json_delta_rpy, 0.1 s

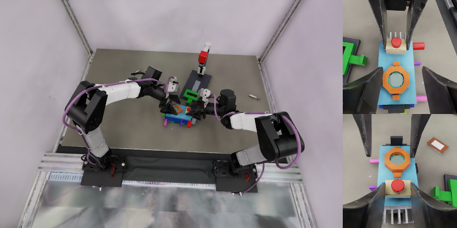R 260 -83 109, 22 95 -22, 97 -22 4, 38. L 262 -24 128, -19 -90 -40, -98 19 4, 64. Camera -192 -1 869, 49 1 -87, 4 -100 2

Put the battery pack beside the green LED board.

{"right": {"position": {"x": 0.5, "y": 0.1, "z": 1.0}, "rotation": {"roll": 0.2, "pitch": -0.4, "yaw": -0.1}, "grip": 0.27}}
